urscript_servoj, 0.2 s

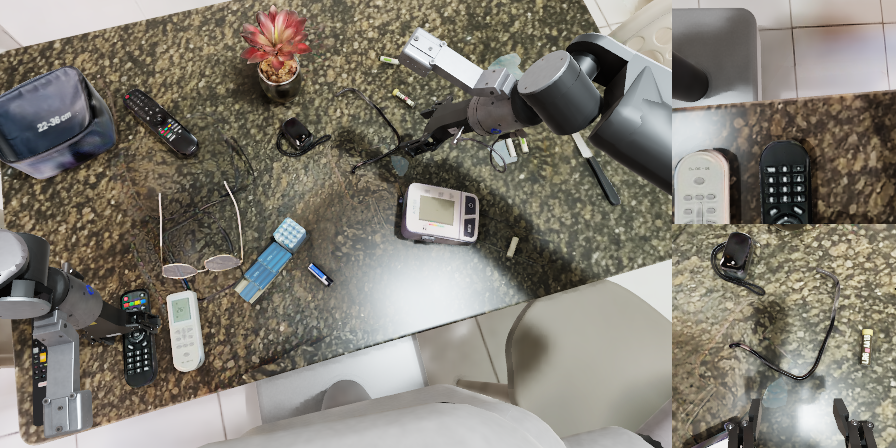R joints 63 69 -73 -108 68 53 12, 452 -203 111, 35 36 -86, 71 -71 0, 62. L joints -104 78 130 -116 23 -50 -65, 233 317 38, -19 0 -98, 0 100 0, 62. Camera 146 3 748, 27 -6 -96, -21 -98 0
servoj([1.0975, 1.2116, -1.2738, -1.8811, 1.1844, 0.9302, 0.2085]) # right
rq_move(31) # right
servoj([-1.8085, 1.3628, 2.2745, -2.0289, 0.4066, -0.8776, -1.1295]) # left
rq_move(31) # left

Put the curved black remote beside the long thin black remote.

rq_move(32) # right
servoj([-1.8851, 1.3232, 2.2358, -1.9920, 0.2615, -0.8584, -1.2081]) # left
